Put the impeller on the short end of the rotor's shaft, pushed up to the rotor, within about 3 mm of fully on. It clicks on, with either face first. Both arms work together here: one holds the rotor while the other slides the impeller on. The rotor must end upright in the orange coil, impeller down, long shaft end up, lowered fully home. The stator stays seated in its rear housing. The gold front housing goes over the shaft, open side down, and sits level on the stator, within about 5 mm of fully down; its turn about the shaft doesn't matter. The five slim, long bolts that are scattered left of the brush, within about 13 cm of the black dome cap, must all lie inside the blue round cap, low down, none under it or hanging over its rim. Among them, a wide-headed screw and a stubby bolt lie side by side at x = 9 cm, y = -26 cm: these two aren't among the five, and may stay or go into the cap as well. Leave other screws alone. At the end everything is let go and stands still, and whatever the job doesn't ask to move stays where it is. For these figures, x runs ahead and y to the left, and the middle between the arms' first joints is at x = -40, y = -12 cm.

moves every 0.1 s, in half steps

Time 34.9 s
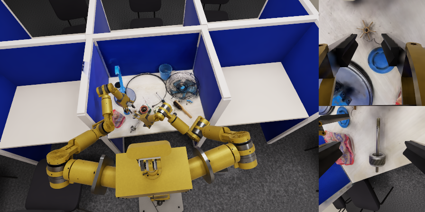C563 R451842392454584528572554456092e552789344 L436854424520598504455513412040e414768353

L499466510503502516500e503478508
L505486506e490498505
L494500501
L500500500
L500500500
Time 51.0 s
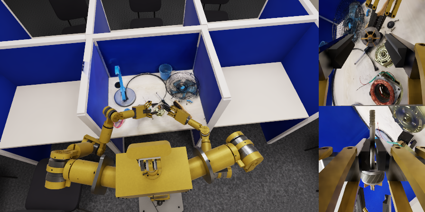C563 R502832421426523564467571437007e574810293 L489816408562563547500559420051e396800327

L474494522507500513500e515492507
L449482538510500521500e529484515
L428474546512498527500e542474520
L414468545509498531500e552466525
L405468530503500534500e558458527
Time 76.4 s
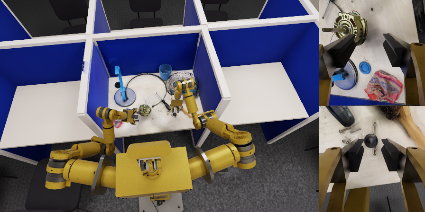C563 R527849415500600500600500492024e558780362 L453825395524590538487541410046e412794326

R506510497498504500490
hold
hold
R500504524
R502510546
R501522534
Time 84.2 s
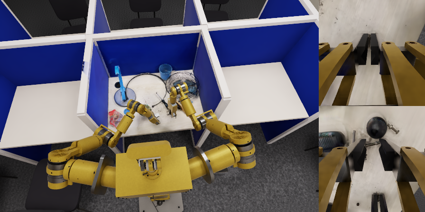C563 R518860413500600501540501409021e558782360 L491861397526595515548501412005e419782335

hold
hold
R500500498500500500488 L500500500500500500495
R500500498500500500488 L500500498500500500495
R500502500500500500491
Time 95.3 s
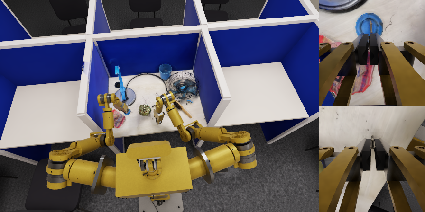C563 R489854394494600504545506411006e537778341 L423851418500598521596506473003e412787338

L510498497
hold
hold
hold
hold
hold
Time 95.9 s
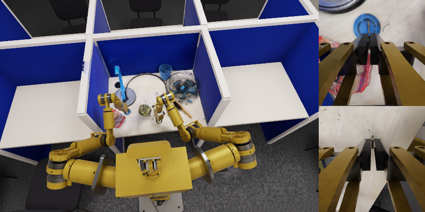C563 R489854395494600504545507411006e537778342 L424851418501598521596505472003e413786338

R498516498 L499510516
R498534498 L495522534
R500532498e523512518 L493526538
R502522498e526510526 L493526536e509482513
R509512507500498498514 L496524518e516490501
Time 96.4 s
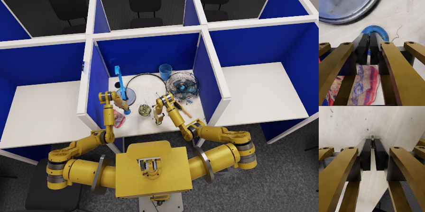C563 R489860394493600504545506411006e541780344 L422857426501598522596505473003e412783341

R504504504500500498511 L506522501
R500474502500500500508 L502514498500500498514
R500450500e515490529 L500502498500500500509
R521450532500526500500e522484546 L500472496500500500506
R554460567500550496500 L502440498
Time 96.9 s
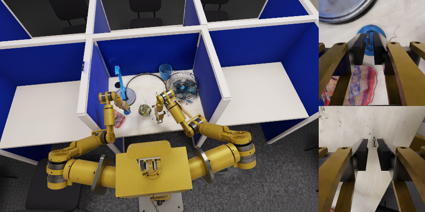C563 R492852398495600504532505405015e543777351 L423855425502598521596504473012e414783340

R565476578496564496505 L537448469502512498500e532494481
R571492584496574498505 L572464438502524498500e540512453
R571496582496572498506e525468556 L594484412500528496500
R569498580496570498500e529458561 L594494408500530496500
R560496569496554496500 L597500406500530496500
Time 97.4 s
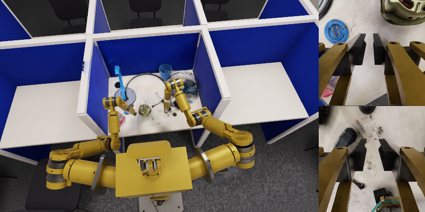C563 R510851419500600501467501406021e548770363 L443847408509597522588503452012e422786330

R544496550496540498500 L596498408500532496500e498532450
R520494526500522500500 L607502423501538494500e488524473
R505496508 L607508445504544496500
L615514470502548496507
L621516489501550494507e499478534
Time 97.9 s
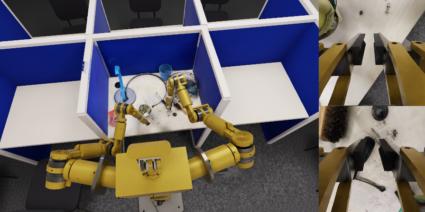C563 R514850425500600501454501411021e549765367 L474849392522596516561499421016e423788323

Re511498509 L596508500503540494508e490476545
Re513498509 L566508508504530498500
R506500503 L534506505500514500500
L508500501e495494514
Le491500509
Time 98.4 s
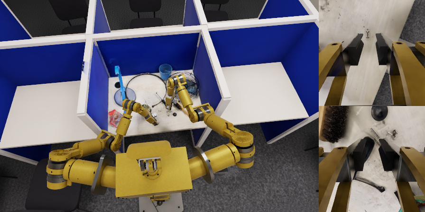C563 R514850424500600501454501411021e550766367 L487850393527595513546499411021e423784330

L496500502
hold
hold
hold
hold
R498498504e494496499
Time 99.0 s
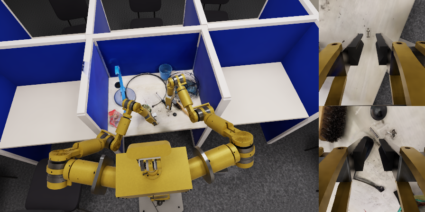C563 R514850424500600501454501411021e550765367 L486850393527595513546499411021e422784330

R491494509502500502500e481490492
R485490511e466490481
R486494503502500502500e456486474
R493502489e457492468
R498510482496500502500e462490473
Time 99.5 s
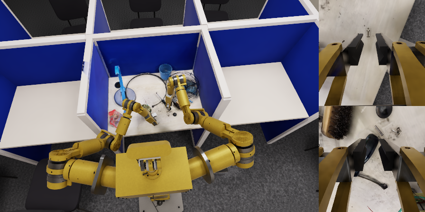C563 R514849426500600503454503411021e542763363 L486850393527595513546499411021e422784330

R496510480e477488486
R495502488e491496493
R496500496
hold
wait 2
R521510490498496498505
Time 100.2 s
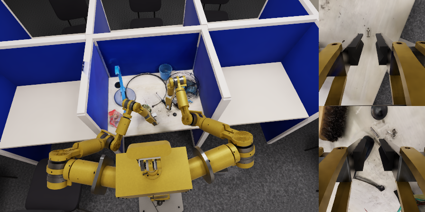C563 R515850424500600501455501411022e540762361 L486850393527595513546499411021e422784330

R542518480496490498505
R529534486 Le479502516
R510546495e528536502 Le474504522
R502542496e532532507 L491502507
R510538503
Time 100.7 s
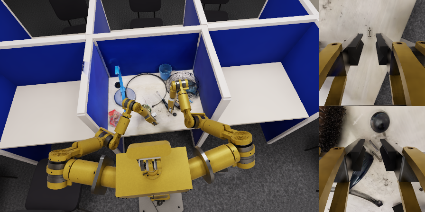C563 R519858422500600500458500409024e544770360 L486850393527595513546500411021e420784333

R508524501500496498500 L502500496
R502510498500492500500
R500504500500478500496e521512508 Le478500518
R502502502500466500500e527512512 Le478500518
R511502507502456498492 L509520517504504502500
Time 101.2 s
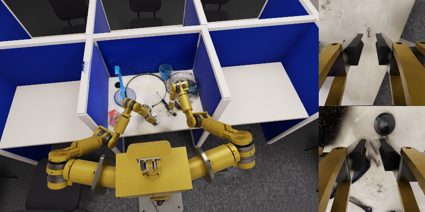C563 R519861422500600500479500402021e548772361 L486851394527595514546500411021e418784335

R504500504500450498495 L530538521502506500500
R502500502500450500492 L525542508
R502498504500450500495 L516542503
R504502504500462498494 L508532501
R504500504500472500500e519502512 L502520498
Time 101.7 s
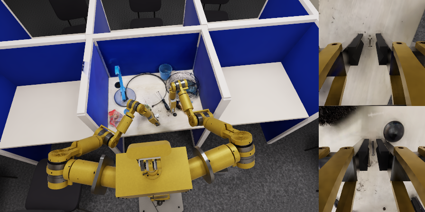C563 R518861422500600500522500403011e550772363 L491861396527595513543501410021e419782335

R502500502500486500488e517504508 L500510498500500500479e485500513
R508500505502498498489 L500504498500500500479e485500513
L496502502500500500490
hold
hold
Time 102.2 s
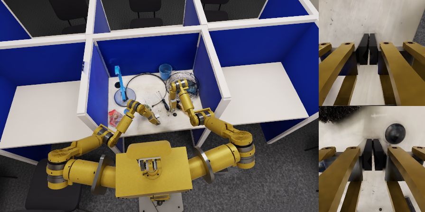C563 R519861422500600501526501403003e552773364 L491861396527595513543500410002e418782336

hold
hold
hold
hold
hold
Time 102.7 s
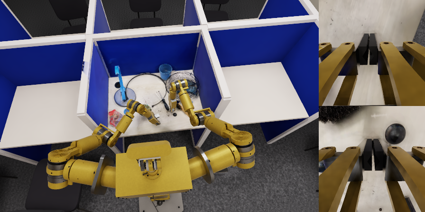C563 R519861422500600501526501403003e552773364 L491861396528595513543500410002e417783336

L496470500
L494440499500496500499
L451444492500478502499
L406458476500464504499
R500476500 L383474478500458504499
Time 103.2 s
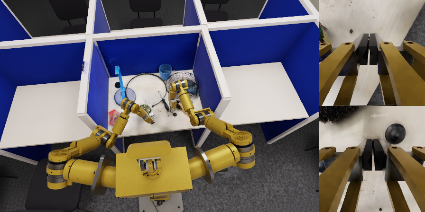C563 R519860422501600500526500403003e552773364 L477849393522596517560501420002e413787335

R500452500 L375482483498456504499e484548450
R474454480502494502497 L375492509497456506499e500532458
R449464459504490504497e490514481 L385498528496456504499
R429488438504486504497e487524467 L391506555498462504499
R426506429504482504497 L397510579500464504499e505490514
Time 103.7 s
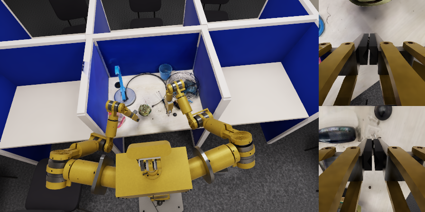C563 R509852413498600503534503406003e550776359 L444849401509597521586503450002e409793331

R422510423502482504497 L400510584498466504499e520480520
R424510425504484504497 L415510575496468502499
R437506440504486504497 L430506564498474502499
R452506452502490504497e501508488 L443504553500480502499e512476521
R474502476e508502505 L471502528500490500499e520484506
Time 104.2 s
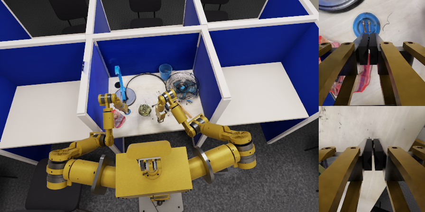C563 R492854396494600504544506411003e546780350 L424851418501598521596505472002e411787338

hold
hold
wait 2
R500516500498498500497 L507508515
R500534500 L512520529
R502530500 L513524531502500502499
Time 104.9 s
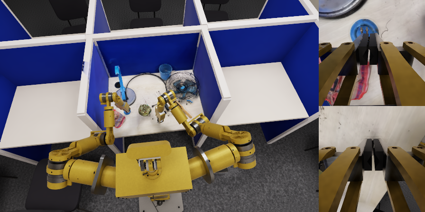C563 R492858397494600504545507411003e547781351 L426854422501598521596505472002e412785339

R502522500e515502513 L514526529e526480504
R500510500500500500514e517498518 L509524515e526486496
R506502505500500498511 L512520497
R504474502500500498508 L504512496500500498514
R500446502 L500502500500500500511
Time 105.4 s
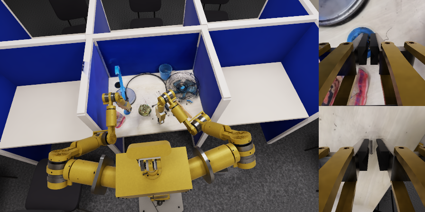C563 R493857397495600503545505411012e549780354 L428858425501598522596505472008e416783339

R509446513502464500507 L500474498500500500508
R520456524502432498507e529470555 L500446500e519478508
R533472535503422494512e535464559 L527448470502512498500e528494482
R539482540503414492509 L556458435500522496500
R537486535503416494513 L566478415500528496500
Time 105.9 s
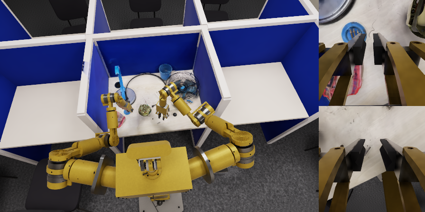C563 R499848401496600500593504463026e554773364 L434847416505597522592504461012e420783335

R533486533503418494509 L570492406500532496500
R530490529503436494509 L577500402501534494500e491544445
R522492522502454496505 L580502407501534494500e480544454
R513496511500476498500 L582508429502540498500
R505498506 L601510445502546496500
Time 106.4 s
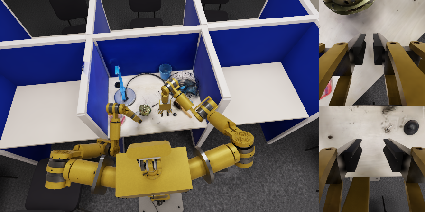C563 R504846406500600500600500508036e558768370 L457847394517597520573501432012e420791324

L609510465503544494508
L610514483503544494508e487490529
L589510492500536496507e478488542
L556508505502528500500
L530502505502514498500
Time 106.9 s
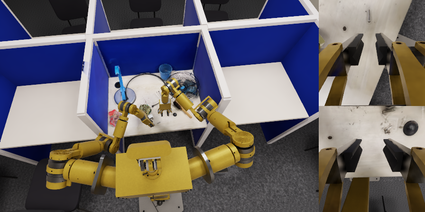C563 R504846407500600500600500508036e558768370 L480850390526596513547500412020e419788327

L506500501
hold
hold
hold
R498500504e496504496
R493498513502498502500e489508489
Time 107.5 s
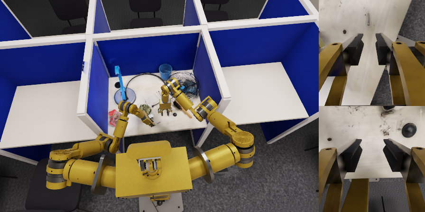C563 R505846408500600501600500508036e557768370 L481850390527595514546500411020e420788328

R492496521504498504500e483514482
R502498526504500504500e478520476
R512506523e472520471
R527516516e473518469
R536522505494504499500e474516474
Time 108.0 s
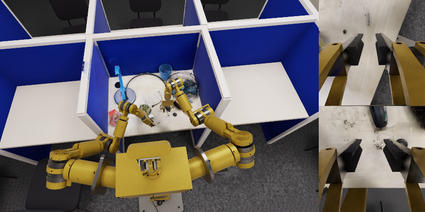C563 R509847416498600504600501509036e552772364 L481850390527595514546500411020e420788328

R537524495492504497500e478508480
R523516492494502497500e487504487
R507508493e494502495
R498502496
hold
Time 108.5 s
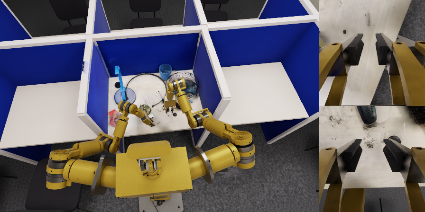C563 R514850415500600500600500508036e549773361 L481850390527595514546500411020e420787328

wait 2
L521510512
L540520522
R498522518500494500500 L550524520
R495542536500488502500 L554526525e504462541
R500544526498490500500e516480527 L537528517e491474537
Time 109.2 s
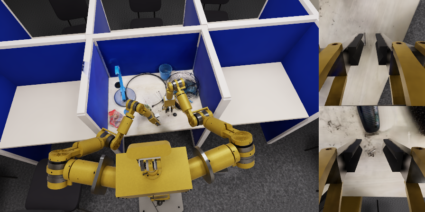C563 R512856419499600500599501513036e550771363 L492856395528595513546499411020e422782332

R503540512e514486519 L507532515
R505528508 L501528506
R504518502 L498520500
R502508500500500500488 L498510500500500502487e491498509
R500502500500500500488 L498502500500500502487e491498511
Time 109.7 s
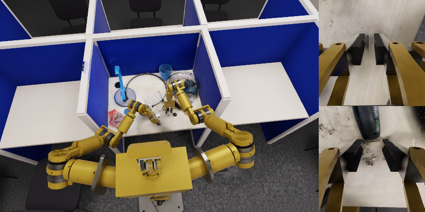C563 R513861420500600500599500515029e551770366 L493861396527595514546500411010e421781335

R500500500500500500492 L498500502500500502493
hold
hold
hold
R500500500500500500485 L500500500500500500496
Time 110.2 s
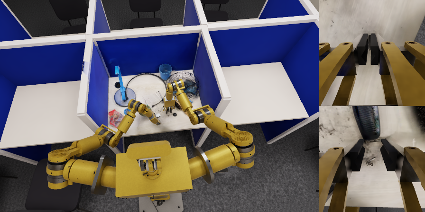C563 R513861420500600500599500515026e551770366 L493861397526596513546500411004e421780335

R500500500500500500485
R500500500500500500486
hold
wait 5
L498474500
L496446500
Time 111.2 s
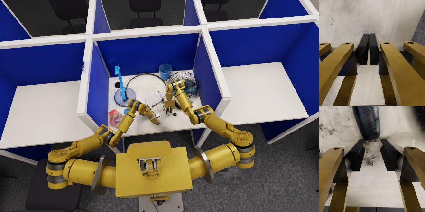C563 R513861420500600500599500515026e551770366 L492858396526596513546499411003e420781335

L457446492502484500498
L415458481500470502498
L392476474498464504498
L385482478500462504498
L382490496499462506498
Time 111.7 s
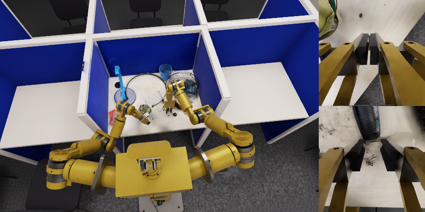C563 R513861420500600500599500515026e552770365 L468847392518596519571501429003e413790331

L381496512497462506498e501524466
R505472490e514512501 L386500538498466504498e512510477
R508446479e516520497 L401508548496466502498
R479458462504490502490 L402508566498470502498
R443476437504482504490 L403508574500472502498e498486528
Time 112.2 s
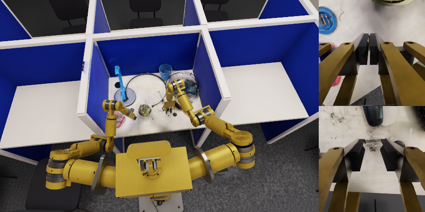C563 R510853414499600501598501519026e553774363 L438849404508597521589503454003e410792331

R421496421503478506490 L405510574500472504498e506478529
R407508420505476506490 L418510567498474502498
R424512429504480504490 L431504558498480502498
R439508444502484504490e492508481 L442502545500484502498e504476526
R468504471500492502490e502502498 L470500523500492502498e513486509
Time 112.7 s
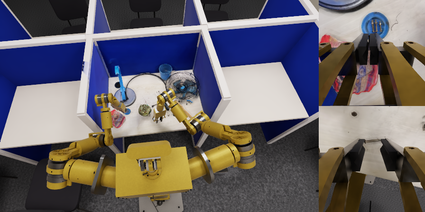C563 R491854396494600503593505535026e547779353 L419851419501598521596505472003e410788338

R496502496
hold
hold
hold
R502516502 L507512515
R502532502502500500490 L510522529
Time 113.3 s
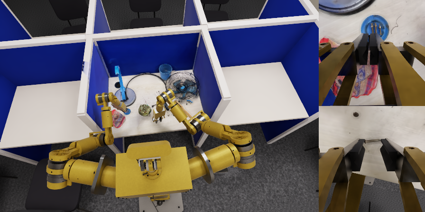C563 R491856397493600504593505536026e548779353 L420853421501598521596505472003e411786339

R502530500 L512526529500500500498
R502522498 L512526527e518484506
R500510498500500500514e517504512 L507524513e520490498
R500504498500500500511e519500516 L508520499
R507474507502498500508 L502512498500500500514
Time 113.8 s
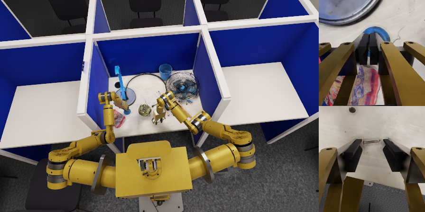C563 R491859396493600503593505536035e552781354 L422858426501598522596505473004e413783341

R504446504 L500504498500500500510
R537444515509500509500 L500476500500500500507
R572448526519498518500 L500450500
R602474531522498520500 L528448476502508498500e529492486
R611486534522500522500 L556456455502518496500e535504467
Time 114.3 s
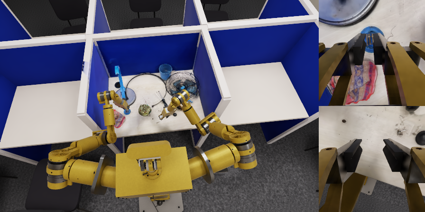C563 R505846401478596516591514540035e568792354 L425849423503597522595505468012e416782339

R600496529519500518500 L580478433500522496500
R580500521513500513500e610538485 L583492425502526498500
R545504508506500505500e565514496 L588498417500528496500
R522508504 L588498417500526496500e500530454
L589498423500528496500e491528463
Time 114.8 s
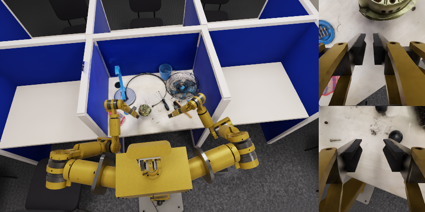C563 R518846404471593523589517541035e588800352 L449846403512597521584502446012e422787327

L584502431502532498500
L599506448502536496500
L610508463501540494500
Re515496509 L606510481501542494508e490488527
Re517494510 L603514495502544496508e484482547
